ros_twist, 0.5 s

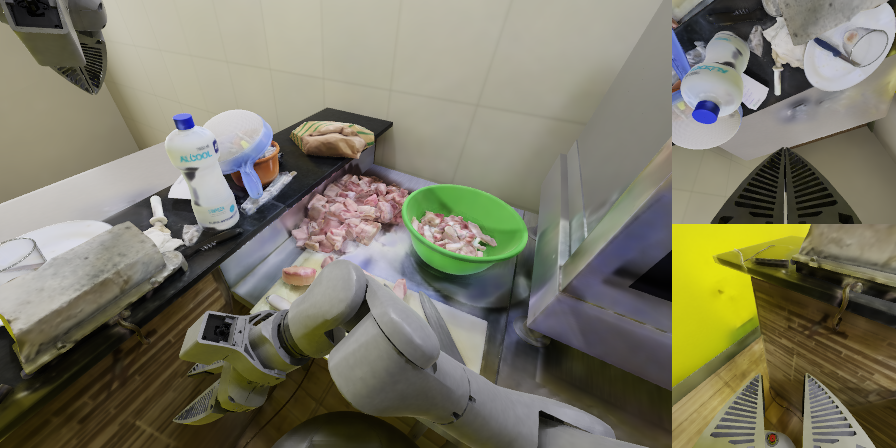R 200 257 144, -7 74 -67, 100 10 0, 52. L 508 405 515, 51 44 -74, -55 83 12, 0. Base. Camera 59 27 625, 75 1 -66, 1 -100 0

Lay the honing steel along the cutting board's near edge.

right_twist: {linear: {x: 0.000, y: 0.000, z: 0.000}, angular: {x: 0.00, y: 0.00, z: 0.00}}
right_gripper: {position: 0.053}
left_twist: {linear: {x: 0.000, y: 0.000, z: 0.000}, angular: {x: 0.00, y: 0.00, z: 0.00}}
left_gripper: {position: 0.000}
cmd_vel: {linear: {x: 0.000, y: 0.000}, angular: {z: 0.096}}
